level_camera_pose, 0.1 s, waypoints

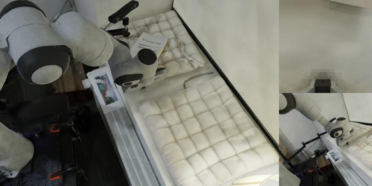R 14 918 598, -5 98 19, -92 3 -39, 0. Camera 938, 0 85 52, 100 0 0
R504730399495598519408503461000

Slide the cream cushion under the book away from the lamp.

R492729402492598519409501459000
